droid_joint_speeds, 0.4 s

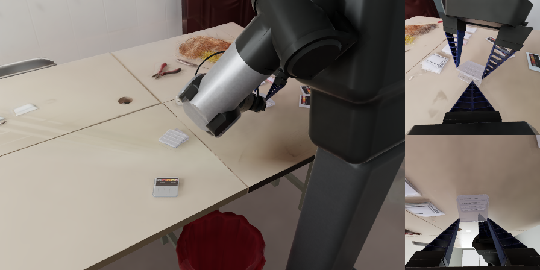R joints -38 -31 20 -70 -66 77 20, 414 -130 43, 5 44 -90, -99 10 0, 67. L joints -38 23 -56 -69 88 19 148, 398 -102 22, 33 -80 -50, -92 -39 1, 0. Camera -401 645 727, 66 -42 -62, -54 -84 1

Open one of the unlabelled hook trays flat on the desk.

[0.00, 0.00, 0.00, 0.00, 0.00, 0.00, -0.01, 0.48, -0.04, -0.04, -0.05, 0.01, -0.12, -0.04, -0.15, 1.00]
